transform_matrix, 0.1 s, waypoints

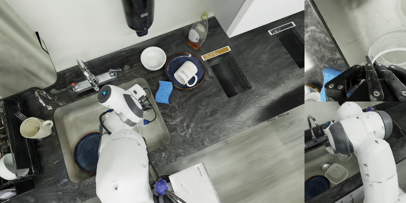R 574 -171 -10, -10 -43 -90, 43 79 -43, 5. Camera 359 -116 884, 26 -10 -96, -36 -93 0
matrix: -0.897 0.432 -0.098 0.574 0.430 0.795 -0.428 -0.171 -0.107 -0.426 -0.898 -0.010; gripper: 0.005

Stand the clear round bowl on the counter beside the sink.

matrix: -0.896 0.433 -0.096 0.555 0.431 0.796 -0.426 -0.182 -0.108 -0.423 -0.900 0.051; gripper: 0.000
